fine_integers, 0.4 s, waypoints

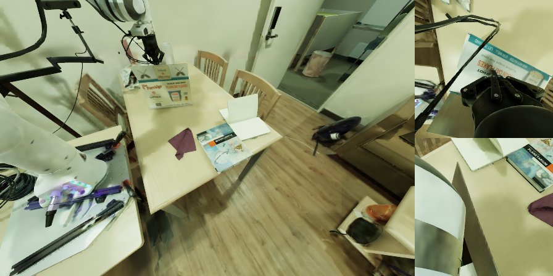R 485 431 210, 0 0 -100, 100 7 0, 0. Camera 342 -425 517, 32 53 -78, 86 -51 1
48468,43073,20998,-21352,-23011,52,0

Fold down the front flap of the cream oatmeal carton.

48257,41958,20988,-21283,-23011,-33,31
